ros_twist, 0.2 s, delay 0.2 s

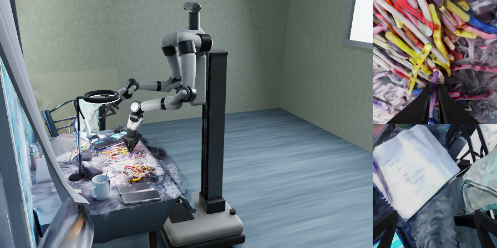R 526 -237 150, 73 -11 -67, 3 -98 20, 89. L 428 96 22, 11 -13 -99, -74 -67 1, 10. Base. Camera 696 1911 835, -29 -89 -34, -95 31 0

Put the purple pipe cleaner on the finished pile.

right_twist: {linear: {x: 0.000, y: 0.000, z: 0.000}, angular: {x: 0.00, y: 0.00, z: 0.00}}
right_gripper: {position: 0.089}
left_twist: {linear: {x: 0.001, y: -0.001, z: -0.004}, angular: {x: 0.00, y: 0.00, z: 0.00}}
left_gripper: {position: 0.009}
cmd_vel: {linear: {x: 0.000, y: 0.000}, angular: {z: 0.00}}
